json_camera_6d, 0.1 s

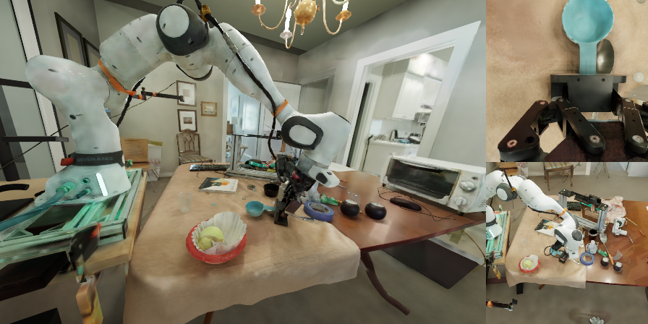R 146 172 553, -35 85 40, 19 -35 92, 55. Camera 323, 6 -97 -24
{"arm": {"position": [0.146, 0.172, 0.553], "rotation": [-0.916, -0.399, 0.037, 0.189, -0.349, 0.918], "gripper": 0.055}}

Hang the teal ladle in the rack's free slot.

{"arm": {"position": [0.148, 0.124, 0.543], "rotation": [-0.915, -0.402, 0.036, 0.190, -0.350, 0.917], "gripper": 0.015}}
